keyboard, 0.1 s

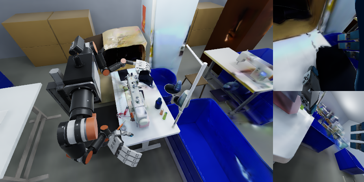R -29 929 298, 76 62 19, -23 -1 97, 142, tips -102 -34 150, -164 -201 127, -135 -219 125, -105 -237 123. L 71 971 1221, -6 86 50, 92 -14 36, 103, tips -102 43 145, -144 185 138, -98 175 142, -67 186 140. Camera 1038, 0 74 67, 100 0 0

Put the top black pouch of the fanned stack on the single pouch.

L> a8 w7 k1 j1 x2
